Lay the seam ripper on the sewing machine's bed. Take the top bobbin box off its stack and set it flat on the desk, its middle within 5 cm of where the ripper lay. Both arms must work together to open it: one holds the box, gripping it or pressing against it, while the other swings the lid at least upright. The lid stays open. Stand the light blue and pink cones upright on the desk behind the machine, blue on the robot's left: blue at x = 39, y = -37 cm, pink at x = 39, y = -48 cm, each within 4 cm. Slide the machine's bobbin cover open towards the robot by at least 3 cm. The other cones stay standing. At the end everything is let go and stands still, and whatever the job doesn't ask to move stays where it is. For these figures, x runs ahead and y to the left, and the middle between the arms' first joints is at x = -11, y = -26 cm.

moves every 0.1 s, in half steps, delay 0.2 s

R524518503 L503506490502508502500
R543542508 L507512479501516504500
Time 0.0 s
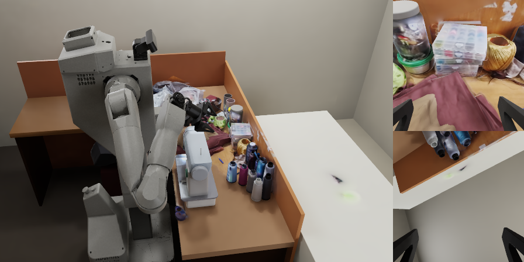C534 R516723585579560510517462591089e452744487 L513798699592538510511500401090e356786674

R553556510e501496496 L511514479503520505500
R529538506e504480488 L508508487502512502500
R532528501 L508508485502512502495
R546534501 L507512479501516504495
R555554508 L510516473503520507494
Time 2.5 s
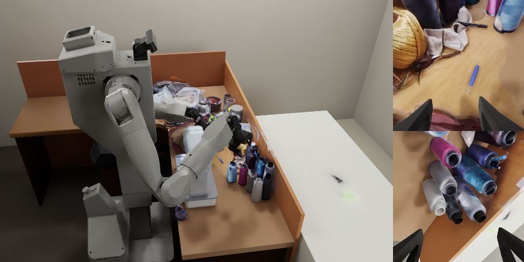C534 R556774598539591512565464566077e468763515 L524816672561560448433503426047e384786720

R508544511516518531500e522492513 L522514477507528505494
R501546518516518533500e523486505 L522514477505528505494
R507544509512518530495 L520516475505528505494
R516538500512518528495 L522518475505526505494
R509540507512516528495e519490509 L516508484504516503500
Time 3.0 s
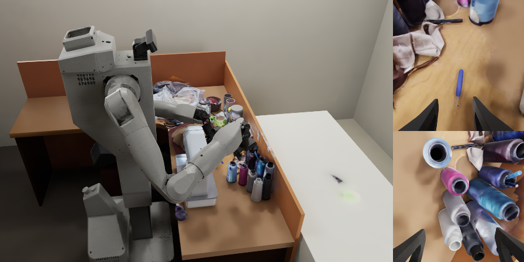C534 R557785601515597520583477550073e473762519 L527822664542566437416500445035e399784727

R500538516510512526500e520484501 L510498497
R503530505507510519500
R507510495505506509500 L494504497
R502512498503506508500e512480488 L495504495
R498520502504506513500e514476484 L495504495
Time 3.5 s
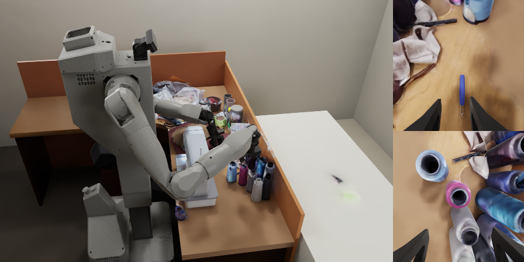C534 R561792602499596529592490537066e477760522 L531823662535568435412500453030e407783728

R501516496502506512500 L496502497
R508512487503508510500 L496502497
R503516496505506511500
R498518502505504511500e510482489
R494514501501502506500e508480485
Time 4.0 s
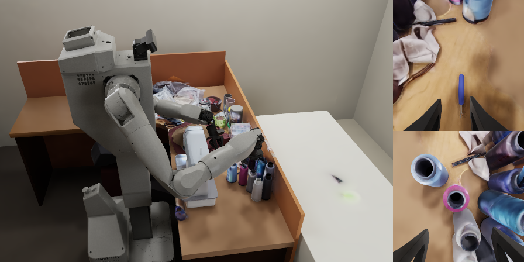C534 R561795603492594532594496533066e479758521 L530823662535568435412500453030e407783728

R499504494
R501496490
R497504490
R495506491
R495506491
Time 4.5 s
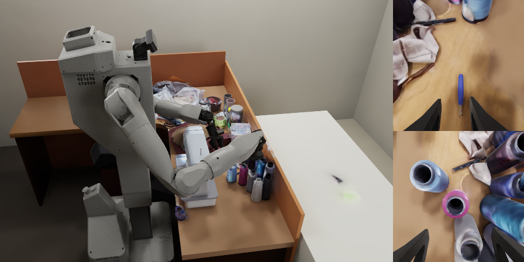C534 R561796605489593535595499531066e481756521 L530823662535568435412500453030e406783728

R497504493
R498502498
hold
hold
Re509478483
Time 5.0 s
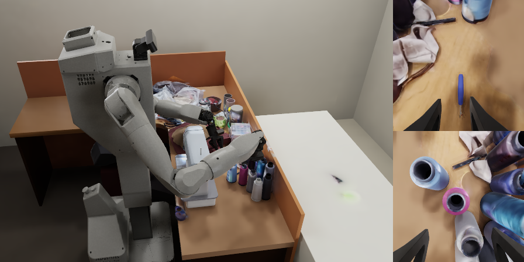C534 R561796604489593535595499531066e481754519 L530823662535568435412500453030e406783728

Re519454468
R505494493e526438461
R514484490e528430462
R509490493e530424462
Re531420466
R497506495e529418468
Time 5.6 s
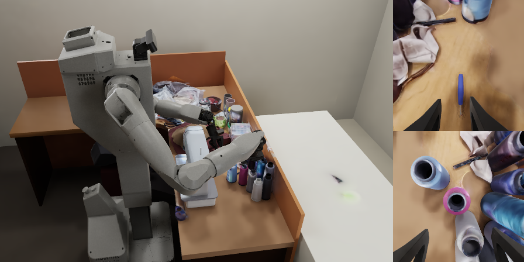C534 R561796604489593534595499532066e485746514 L530823662535568435412500453030e406783728

R499502492e531416470
R506496489e530412474
R506496489e529412478
R503500490e529414482
R499504492e528416488
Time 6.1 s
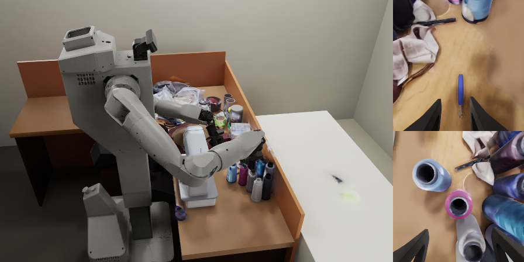C534 R560797605489593534595500532066e491732510 L530823662535568435412500453030e406783728

R499504490e523426491
R502504488
R501504490
R497508493
R493512495
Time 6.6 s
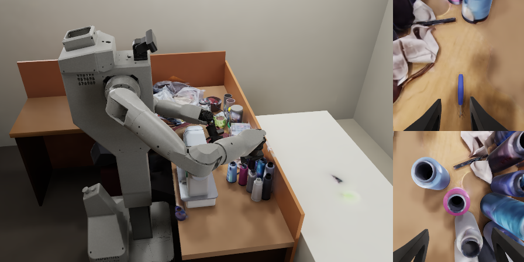C534 R562795605490594534595499532066e495720508 L530823662535568435412500453030e406783728

R495508495
R498504498
hold
hold
hold
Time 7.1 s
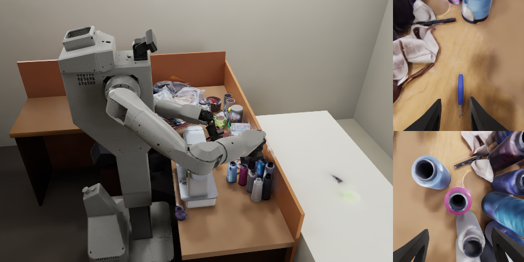C534 R561796604489594534595500532066e496718507 L530823662535568435412500453030e406783728

R496504499
hold
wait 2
R497526510 L504520488
R491550519 L507540477
R484566524 L510550471500502500500
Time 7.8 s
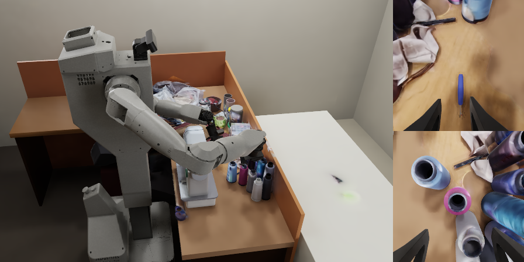C534 R561797604489594534595499531066e496718508 L530824662534568435412500453030e407783728

R480568527e497554524 L513546467
R484556528e495554523 L517530482
R486552524 L515522492
R488552516 L512520498
R491544517 L510520497
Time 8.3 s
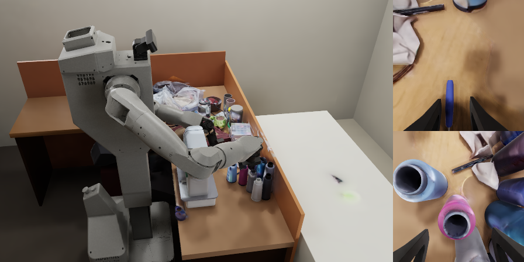C534 R559811609489593534595500531066e495726512 L530836655533568434411500455030e408786722

R494526513500500500495 L508514501500500500495
R497510510500498500495 L504510501502498502495
R499502504500498500494 L502510500502498502494
R500500502500500500494 L500508498502498500494
R500500502500500500494 L498508498500500502494
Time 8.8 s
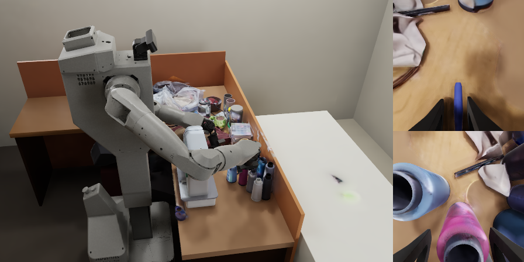C534 R558817610489593534595500531060e495730514 L532836656534567434411501455023e410786721

R500500502500500500494 L496508497500500502494
R500500502500500500494 L496508497500500502494
R500500502500500500494 L495508495500500502495
R500500502500500500494 L493508495500502502495
R500500502500500500494 L491508495500502502495
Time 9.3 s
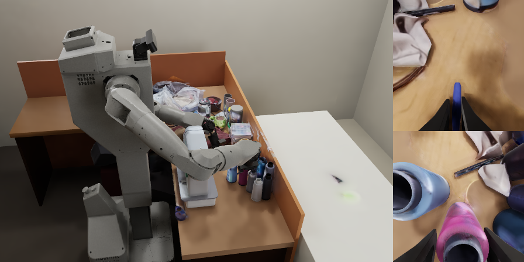C534 R558817611489593534595500531048e495730514 L534836656536567435411502454012e410786721

R500500500500500500494 L491508495500502502495
R500500500500500500494 L491508495499502504495
R500500500500500500495 L491506495499502504495
R500500500500500500495 L491506495500502502507
R500482500500500500507 L488484498
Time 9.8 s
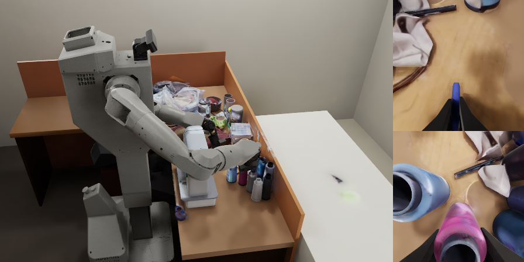C534 R558817611489593534595500531042e496730514 L534836656536567435411502454009e410786721

R500464500 L488460502
R502472498 L489456505
R506482501e496504497 L508458515
R505496495e492510497 L516464518
R499506492 L514468516
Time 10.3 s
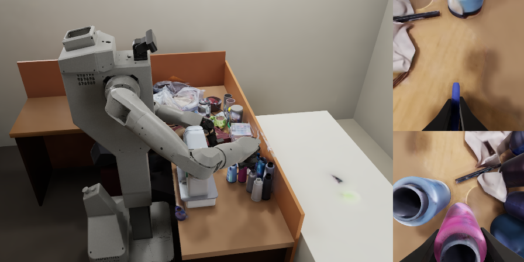C534 R557812613489593535595500532042e496729514 L529833653532568433410499456009e408786722

R495508491 L512468512
R497504492 L512466512
R503498494 L512468514
R502496498 L514474514
R502496500 L514480512
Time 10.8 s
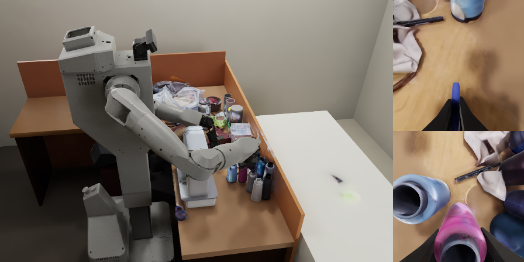C534 R557813612488593534595500532042e495730514 L529830655532568434410499456009e408785723

L513482510
L513482510
L513482510
L511488510
L505492505
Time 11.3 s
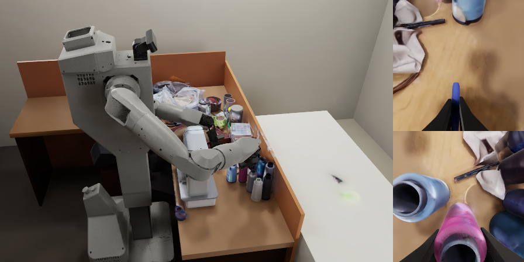C534 R557813612489593535595500531042e495730514 L530828656533568434410500455009e408785724

L504494503
L504496501
L504498501
hold
hold
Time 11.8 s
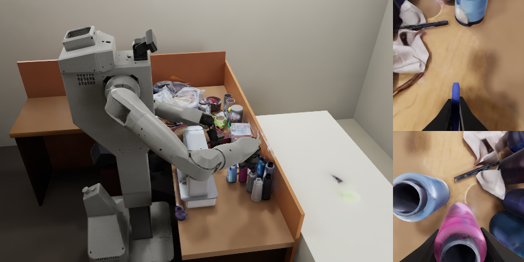C534 R557813612489593535595500531042e495730513 L531827656533567434411500455009e408784725

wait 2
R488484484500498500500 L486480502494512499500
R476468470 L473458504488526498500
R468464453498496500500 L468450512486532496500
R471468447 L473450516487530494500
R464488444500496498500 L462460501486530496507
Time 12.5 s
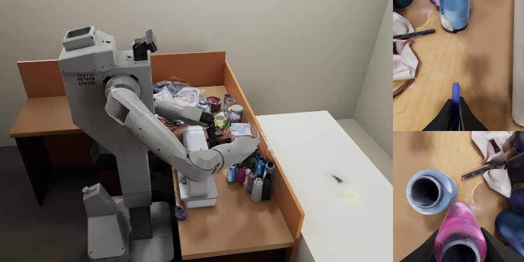C534 R554810609488593534594501533042e493728509 L526822656525563426406498466007e408783728

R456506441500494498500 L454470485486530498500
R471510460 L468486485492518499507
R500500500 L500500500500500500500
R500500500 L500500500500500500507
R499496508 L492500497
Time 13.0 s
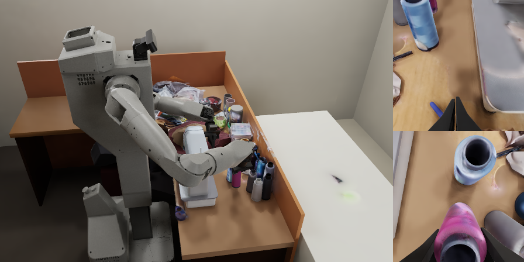C534 R546808596487594533594501535042e485724499 L519814656511555417401498486001e409779733

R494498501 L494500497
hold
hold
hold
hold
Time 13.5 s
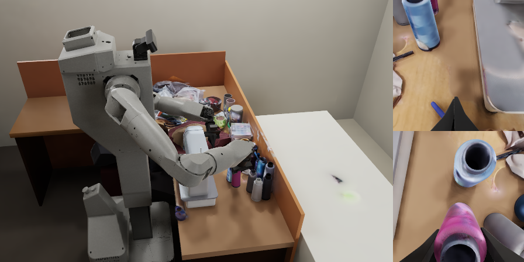C534 R546807597487593533593500536042e485724499 L519814656511555417401498486000e409780733

hold
R492516489 L502508502504488501514
R481532477 L507516505508474503508
R469530461500498502500 L501524504509468505507
R460522456497496504500 L492528497507474505500
R472508468 L491522495504482503500
R481506477500498500500 L497516495504482503506
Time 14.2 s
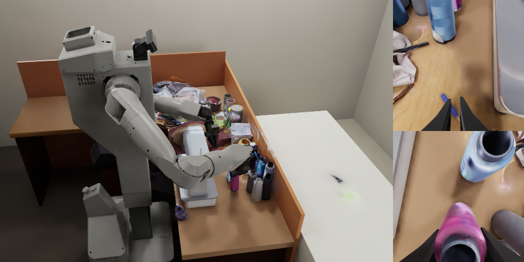C534 R542812593487593533593500537042e483724496 L522815658524559423405499470010e405781732

R484506482 L502514502506480503506
R482510483500496500500 L502514502504482503500
R488508486 L496512497502488502500
R495508493e488512496 L498516498504484503507
R496510499e490516501 L502516500506480503507
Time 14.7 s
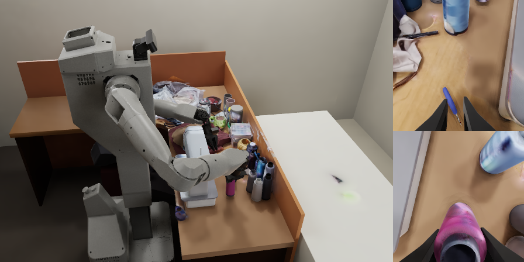C534 R538814587486594532592500539042e478724492 L522819658534562430411499455017e399783728

R494516501 L500516500506480503500
R492518501 L496518497506480503507
R497514504 L498518500506478503506
R500512502 L498516500504480503500
R500508502500500500522 L497510495502490502500
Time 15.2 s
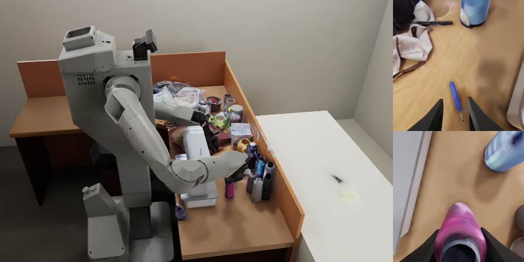C534 R537816585486594532592501539042e477725492 L524822659546567441421501439028e395785723

R500504502500500500522 L495506495
R500504502500500500513
hold
R499502504
R499502504
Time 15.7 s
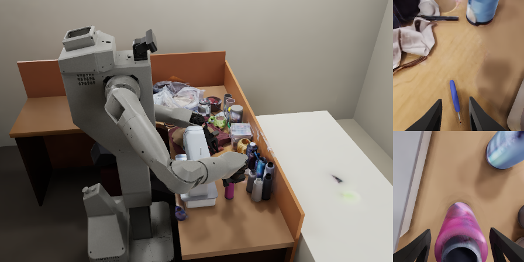C534 R537817585485594532592501539062e476726492 L524824658548567444423500436028e393787720

R499502504
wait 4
R503470496 L505516497500496500500
R503440490 L509530495500492500500
R508424487 L510536489498492502500
R520422503501508496500 L506538487498494502500
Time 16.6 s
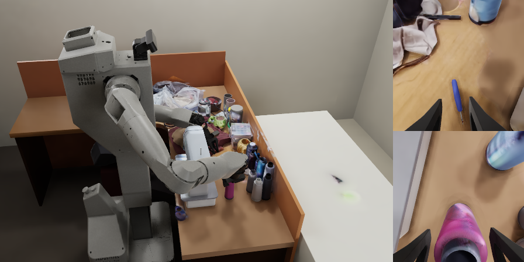C534 R536814586485593532591501541062e477725492 L525826659550568446426501433028e393787718

R519432521500514498500 L508534487498494500500
R514446530500512500500 L508530489
R511468550502512500505 L504524488
R514484569502516500505 L503518492
R511492578502516502500 L507514497
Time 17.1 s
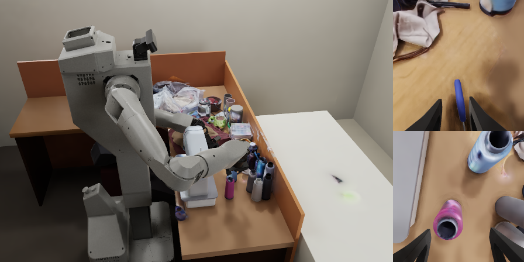C534 R541799589490594533595500530064e478721492 L526834657551568448429500430028e393789713

R509494580502516502500 L507514497
R511494578502516500500 L505514495
R512496570500516500500 L505514495
R504498545500510502500 L503514494
R497500520 L501512496502500502495
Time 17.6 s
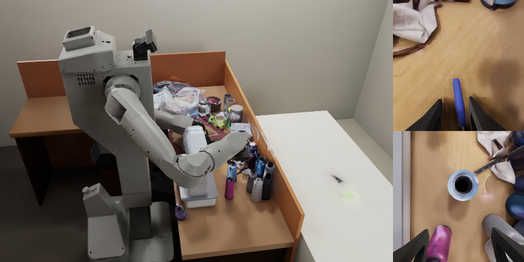C534 R545797606495594535599499517066e485725499 L527836657552567447429500430028e393790712

L499512496502500502495
R501500494 L497510495500500502494
R501498494 L497510493500500502494
R501498496 L497510493500500502494
L495508493500500502494
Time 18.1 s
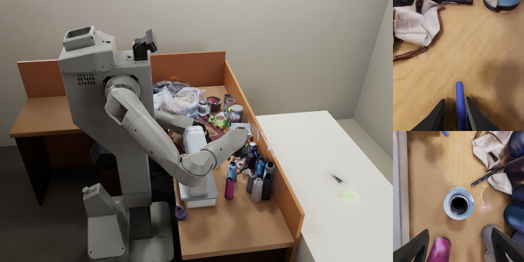C534 R544797612495593535599500515066e488727503 L529836657553567448429502430020e394790712

L493508493500502502494
L491508493497502504495
L491508491497502504495
L489508490497502504495
L489508490497502504495
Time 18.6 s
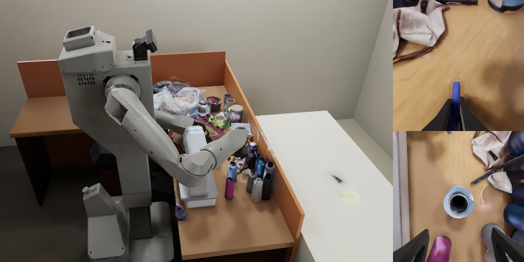C534 R544797611495593535599500515066e487727503 L529836658554567449430503429009e394790711

L489508490497502504495
L489508490497502504495
L487488492497502504507
L485474494
L488466498
L503470508
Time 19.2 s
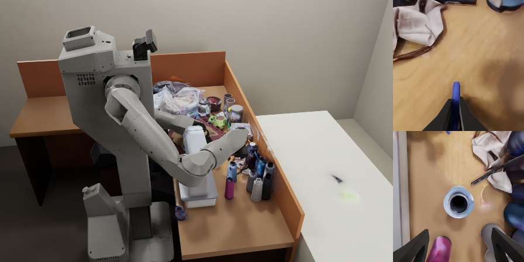C534 R544797611495593535599500515066e487727503 L528836657552568448429500429009e394790712

L508470513
L510468516
L508466513
Re504488499 L508468513
Re506488499 L506470513
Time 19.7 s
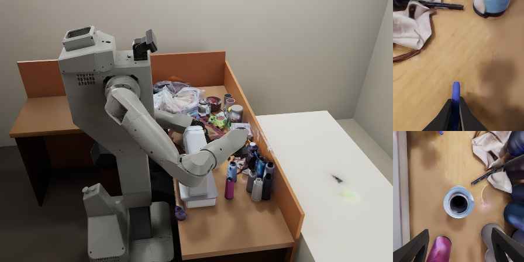C534 R544797611495593535599500515066e488727503 L526832655551568447428499430009e393790712

R504496501 L506472513
R504498501 L506472513
L506478511
L508482511
L508488511
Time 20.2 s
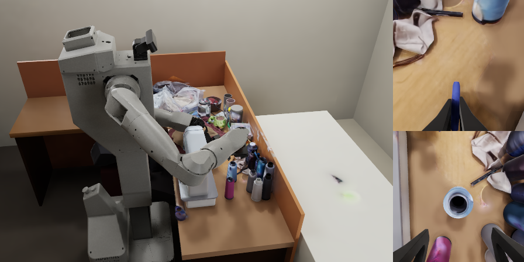C534 R545797612495593535599500514066e488726503 L525828655551568447428499430009e392789713

L508486511
L507490509
L505494505
L502498502
hold
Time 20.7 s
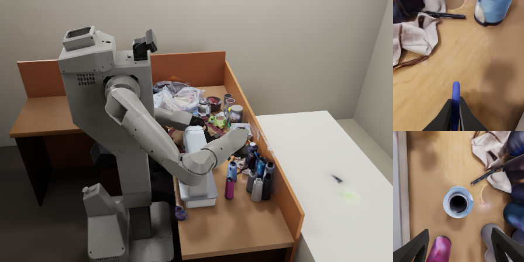C534 R545797611495593535599500514066e488726503 L526827657551568447429499430009e393789715

R497520508 L498484502496514497500
R496540516 L493468503493530495500
R493552519500498500500 L496460512493536495500
R486556526 L505456521493534493500
R488546527 L498462512491534493500
R493538521 L490468503491536495500
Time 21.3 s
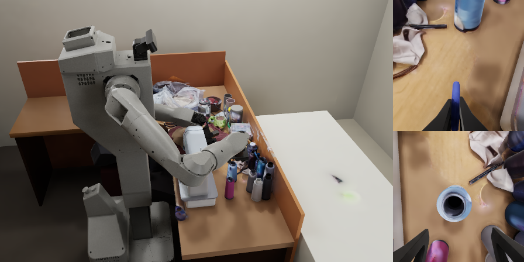C534 R545804612496594535599499513066e488728504 L523821656541563434416497445009e396786722

R495536518 L479476491490536497500
R496536516 L476480486491534495500
R492536515 L469484477491534493500
R491534517 L456494465491536495500
R496520512 L450500456490536497500
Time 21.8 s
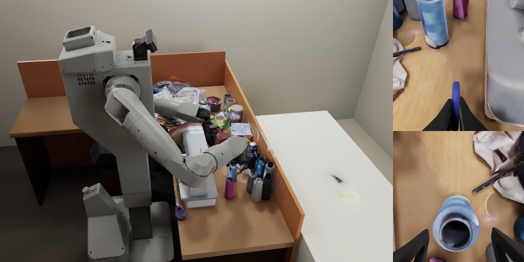C534 R544814617495593535599500514066e489733508 L517813654518553417402498478009e403781731

R497508506 L451502459490532497500
L470500471494520497500
L479508479496514497500
L479514479496516497500
L486512484496512497500
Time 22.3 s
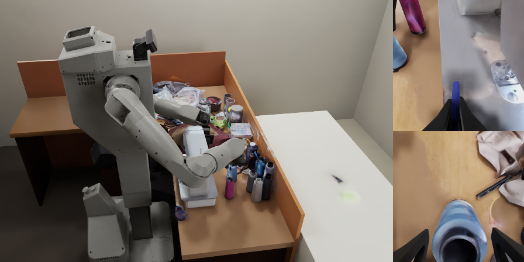C534 R543816618495593535599500514066e489735510 L506814645498548412400499502009e405781731

Re506490501 L497514490
Re506490501 L503518496
R502496502 L502514498
R504496503502500500495 L502508500502498500516
R498502502502500500495 L502508500502498500516
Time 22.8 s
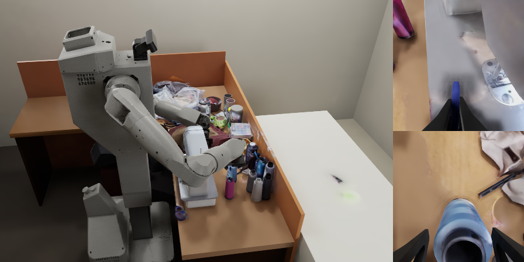C534 R544817618495594535599499514066e490734510 L504817643493545411400501508009e406782730

R498504500500500500494 L502504500500500500510
R498502500500500502494
R498502500500500502494
R502500500500500500494
R500500500500500500494
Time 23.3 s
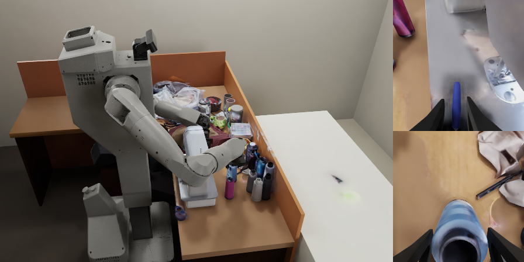C534 R544817618495593535599500514055e490734510 L504818644494546411400501507023e406782730

R498500502500500500494
R498500502500500500494
R500500500500500500494
R500502500500500500495
R500500500500500500495
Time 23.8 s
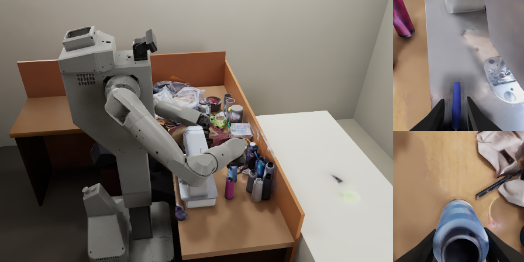C534 R544817618495593535599500514048e490734510 L504818644494546411400500508023e406782730

R498492502500500500507
R500488500
R502484498
R502482498
R502480498
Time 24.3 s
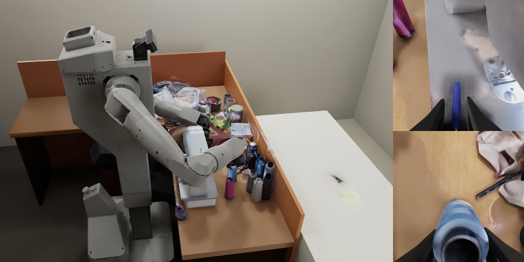C534 R543816618495593535599500515048e490734510 L504818644493546411400501508023e406782730

R505480497
R507486497
R507492495
R505496495
R503498492
